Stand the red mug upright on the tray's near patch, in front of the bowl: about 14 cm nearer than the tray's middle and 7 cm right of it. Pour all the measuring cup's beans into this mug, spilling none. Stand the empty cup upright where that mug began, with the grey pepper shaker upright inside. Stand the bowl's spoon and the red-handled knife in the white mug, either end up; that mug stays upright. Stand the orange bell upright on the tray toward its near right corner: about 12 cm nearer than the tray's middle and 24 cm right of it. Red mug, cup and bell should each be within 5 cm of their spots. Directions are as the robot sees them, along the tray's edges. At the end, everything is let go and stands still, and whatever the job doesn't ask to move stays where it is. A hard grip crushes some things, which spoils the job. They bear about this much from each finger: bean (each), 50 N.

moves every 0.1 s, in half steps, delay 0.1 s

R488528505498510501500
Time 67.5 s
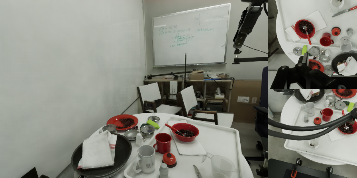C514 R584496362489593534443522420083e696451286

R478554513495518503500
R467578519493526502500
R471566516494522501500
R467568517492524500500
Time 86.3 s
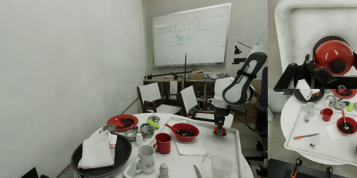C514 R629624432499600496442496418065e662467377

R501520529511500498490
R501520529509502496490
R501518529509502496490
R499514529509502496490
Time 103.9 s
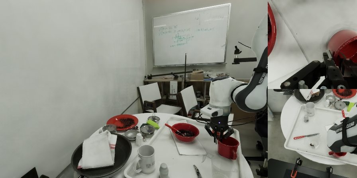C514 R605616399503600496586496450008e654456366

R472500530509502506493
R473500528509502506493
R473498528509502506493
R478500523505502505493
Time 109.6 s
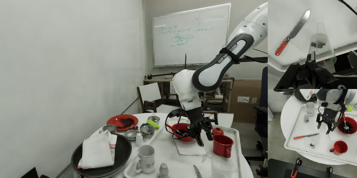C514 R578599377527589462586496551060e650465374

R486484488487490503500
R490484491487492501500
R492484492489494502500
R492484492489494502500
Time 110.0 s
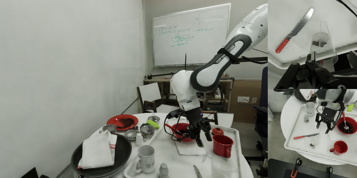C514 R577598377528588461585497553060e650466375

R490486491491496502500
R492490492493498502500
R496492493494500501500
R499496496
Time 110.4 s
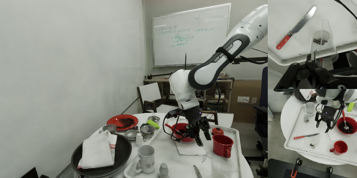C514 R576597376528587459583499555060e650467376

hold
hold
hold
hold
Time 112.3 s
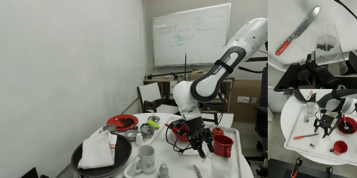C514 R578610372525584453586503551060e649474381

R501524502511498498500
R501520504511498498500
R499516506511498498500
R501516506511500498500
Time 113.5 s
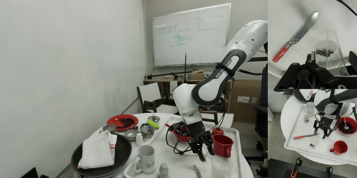C514 R578613372526586456586500551060e647475381

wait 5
R502496500500500500460
R502496500500500500460
R502498500500500500460
R502498500500500500460
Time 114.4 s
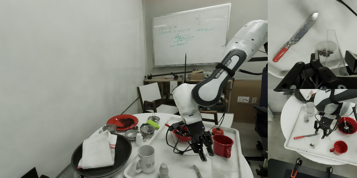C514 R578613372526586457586500551039e647475381

R500498498500500500461
R500498498500500500471
R500500498500500500475
R500500500500500500475
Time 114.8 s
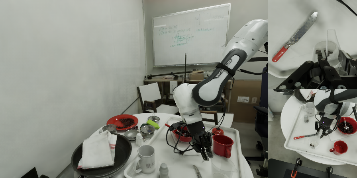C514 R578613372526586457586500551025e648474381

R498500500500500500475
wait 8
R498454500506510499490
R498408500513520497490
R505372503519530496490
R520352509524536494490
R545370517529540491490
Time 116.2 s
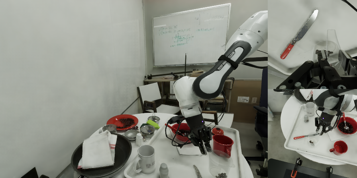C514 R576603373522589459590497543025e650467376

R562396525531542489490
R573428530531544489490
R576446535531546491490
R577460539531546491490
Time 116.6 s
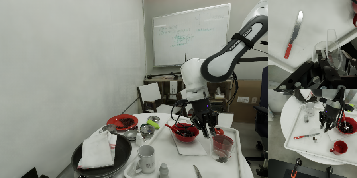C514 R583587378517594469597489519025e654450356

R578466544533546492490
R577472546533546490490
R579476548533546490490
R578478550534546488490
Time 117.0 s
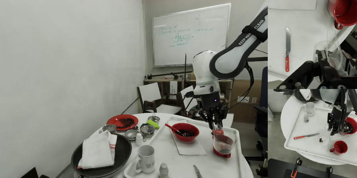C514 R592583384514596477599485497025e653443341

R578480552536546488490
R576480551535546490490
R574480553533546490490
R575480553533546492490
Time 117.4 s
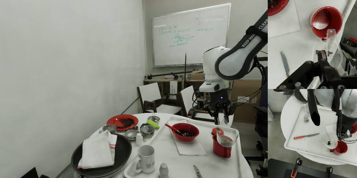C514 R603581391515598490595483472025e645440324

R573480555532546494490
R572482552530546495490
R570484552530546495490
R568484552530548495490
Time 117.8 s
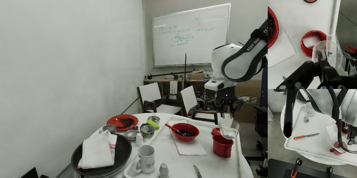C514 R614578399518598503585486450025e640440314

R566484551530548495490
R564486549528546495490
R557490545524540494490
R547494536520532495490
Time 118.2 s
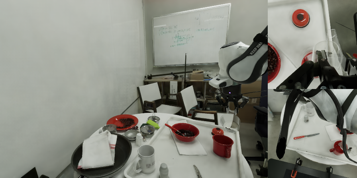C514 R624576407522597512570493429025e636442310

R533508527515524496490
R520518519511516497490
R513526515507512496490
R507526512505508497490
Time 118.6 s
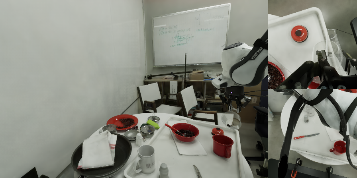C514 R631577411526595517561498421025e633443310

R502524511504506499490
R500522510504506501490
R498522510501506502490
R495522511501506502490
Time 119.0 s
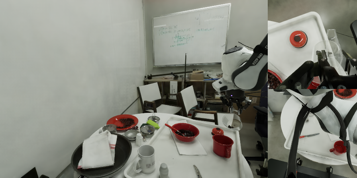C514 R633580412529594519558499418025e630444312

R491518510
R488512507
R484508506
R482506506
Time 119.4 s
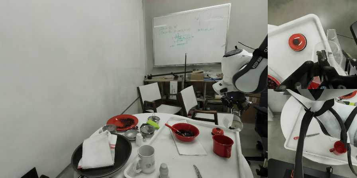C514 R635581412530593520556499417025e629444314

R482506506
R482504506
R483504504499500506490
R485502504
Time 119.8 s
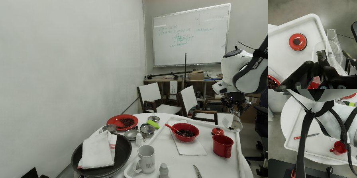C514 R634582412530593520556499417025e630444315

R489500503
R493500502
hold
hold
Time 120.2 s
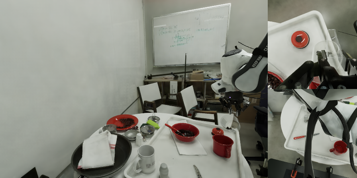C514 R632582413527594519556500417025e631443317

hold
R504498499
R504498499
R504498499
R504498499
R504498499
R504498499
R504498499
R494492492510500484490
R481486483520500470490
R471482474527500457490
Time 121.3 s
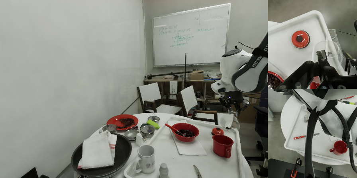C514 R631582412530593521556500417025e628445313

R466478471533500448490
R469476476538500445490
R471474483540500444490
R470476487542500444490
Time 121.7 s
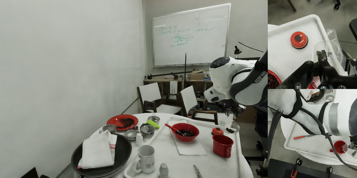C514 R624581407546583531557499418025e617453301

R468478486540500446490
R464478487540500446490
R460478486539500448490
R463480491536500453490
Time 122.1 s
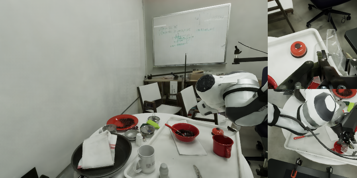C514 R619580402565562543556499417025e606468285

R465482493533500459490
R468486494529500464490
R469488492527500465490
R467492490525500467490
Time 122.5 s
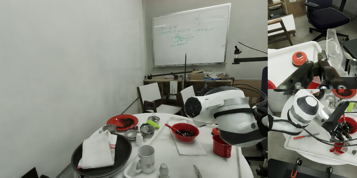C514 R614579399576538552556500417025e600484275

R468496488522500468490
R473498491518500476490
R477500494515500479490
R480500497515502481490
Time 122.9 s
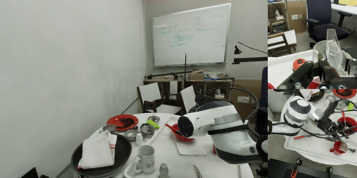C514 R611578397580524555557500418025e598493272

R481500495513502482490
R483502496512502484490
R483504494510502486490
R485506494510502486490
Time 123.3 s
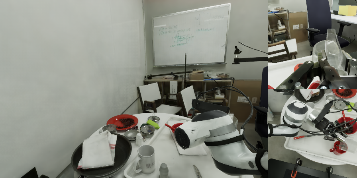C514 R608578396581514557557500418025e596500270

R488506497507502489490
R492506500504502493490
R496504501
hold
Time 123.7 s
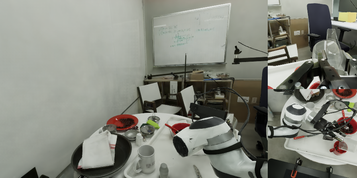C514 R607579395581507558558501419025e596504269

hold
R497502497
R499504498
R499502498
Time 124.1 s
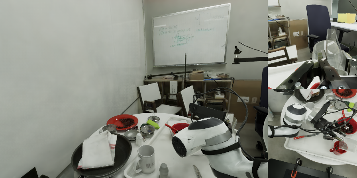C514 R607579396582507557557500418025e595505270

R501502496
R501500496
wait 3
R496488499492502515490
R492474500483502529490
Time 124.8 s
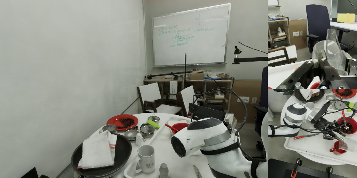C514 R606579396582507557557500418025e595504270

R489462502475504543490
R492456500469504552490
R497462495463504557490
R498472489461504558490
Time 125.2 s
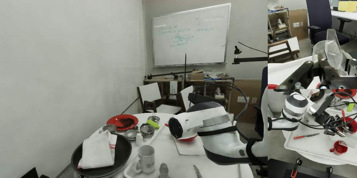C514 R603572398580522555556504417025e597493272

R493484486459502558490
R485492486462502556490
R474506488462500556490
R465514491463500557490
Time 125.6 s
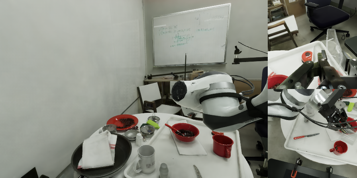C514 R602566399573549548552506415025e605474277

R449532498463498557490
R437544503463498557490
R428556509465498557490
R424560516465500557490
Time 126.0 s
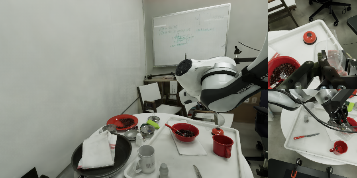C514 R595570400556574537550505414025e611461289

R417560519465500557490
R410560521467500558490
R406554522467500558490
R404552522469498558490
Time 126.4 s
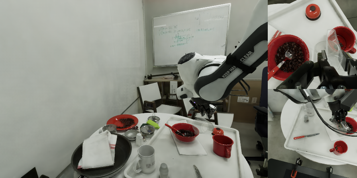C514 R586579403536590523547504412025e614455304

R406548524472498557490
R407546525472498557490
R411546528474498555490
R414546531475498553490
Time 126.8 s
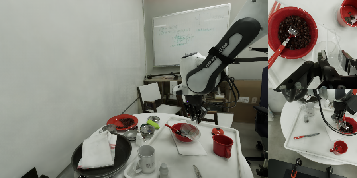C514 R574587405511599507544502410025e615453319

R416548533477500552490
R420552534479500551490
R421556536479500551490
R425564539480500549490e442566560
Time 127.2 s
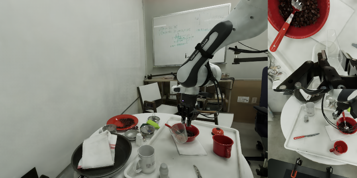C514 R563591408487599495542501409025e615454330

R427576538478498546490e428580559
R430582541482498541490
R448576537489498528490
R466580531496498517490
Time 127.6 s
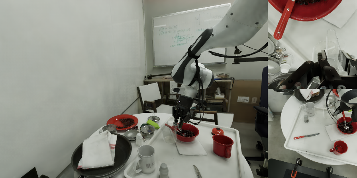C514 R553596411463591482540498408025e611460338

R478578523500498510490e430578508
R484576517502498509490e428578493
R490572516505498505490
R497568520508496502490
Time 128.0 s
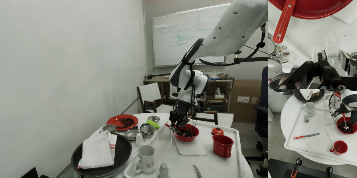C514 R549602412456587478540497408025e605467342

R500560518508496500490
R503552521506498501490e442566476
R503548521506498501490e442568469
R507548522508498500490
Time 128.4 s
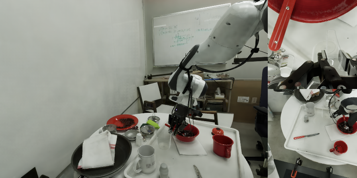C514 R547607412454586476540496409025e601473341

R505550522511498498490
R505544520511498498490e457556475
R507536520511498498490e464548479
R509530521511498498490
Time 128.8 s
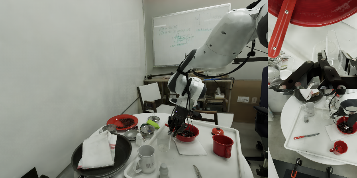C514 R547610412454585475540496409025e597477339

R509526521511498498490
R510524519511498498490
R512524519511498498490
R510522517509498498490
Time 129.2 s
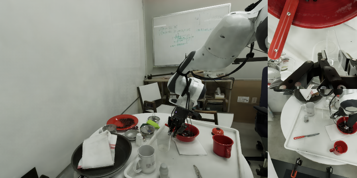C514 R547611413454586477541497409025e595479338

R506518510
R503512505
R500504502
hold
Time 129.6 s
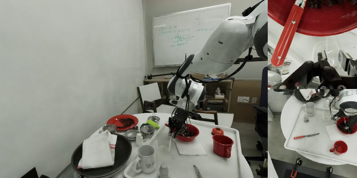C514 R548613415455587479542500409025e593482337

hold
hold
R502502500500502500525
R502502500500502500525
R502502500500502500525
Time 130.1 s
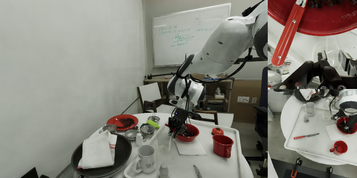C514 R548613415455587479542500409029e593482337

R502500500500502500518
R500498500500500502509
R498496500
R498496500
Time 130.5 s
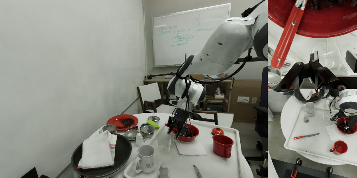C514 R548614415455587479541500409050e593483337

R498496500
R500496500
R498496500
R498496500
R497496497
R497496497
R497496497
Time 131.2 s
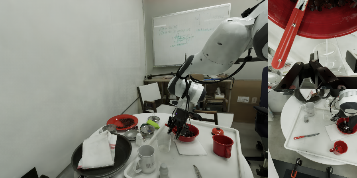C514 R548614415455587479542500409050e593483337

R498494500
R498496500
hold
hold
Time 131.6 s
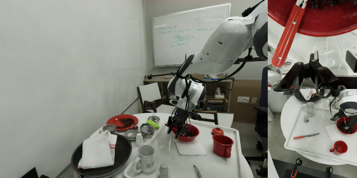C514 R548613415454586479542500409050e593482337

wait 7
R511458498500502498500
R518414500501502496500
R505412470501508488500e513444429
R490422440503516480500e508448399
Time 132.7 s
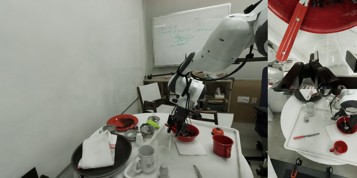C514 R548607416454587481541501409050e594479334

R475450407502520474500
R469480392504520468500
R471494392504522466500
R477496402504524466500
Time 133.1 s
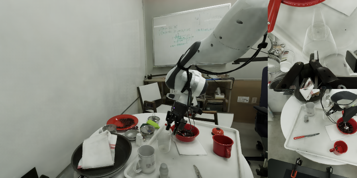C514 R543602405460591485533499406050e595474322

R490492438504518476500
R491488444504518476500
R489488446504520476500
R481486436505524472500e501516412
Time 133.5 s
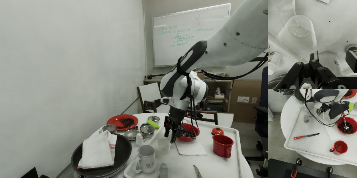C514 R538602391471595489524496403050e595473309

R486488449506518477500e500516424
R481492444508518475505
R481496444511520472505
R481498444511522470500
